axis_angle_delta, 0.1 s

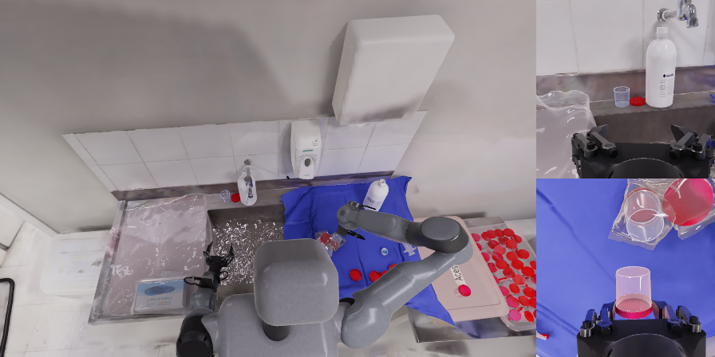R 486 -386 429, 37 -26 -89, 54 84 -2, 52. L 407 210 453, 94 -16 -29, -17 -99 0, 89. Camera -118 7 1710, 56 -2 -83, -7 -100 -2

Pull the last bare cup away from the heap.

right position: -1.2 -2.7 -0.2; rotation: 0.22 -0.01 -0.98 15.8; gripper: 4.9
